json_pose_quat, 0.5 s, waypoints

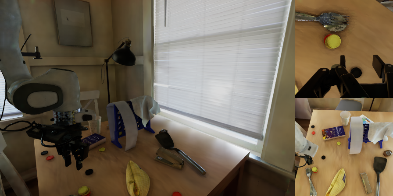R 324 10 100, -3 -1 -100, -41 91 0, 50. Camera 181 -517 461, 69 69 -23, 70 -71 -1
{"arm": {"position": [0.324, 0.010, 0.100], "rotation": [0.014, 0.212, -0.977, 0.002], "gripper": 0.050}}

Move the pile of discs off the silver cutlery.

{"arm": {"position": [0.328, -0.038, 0.064], "rotation": [0.001, 0.256, -0.967, 0.001]}}
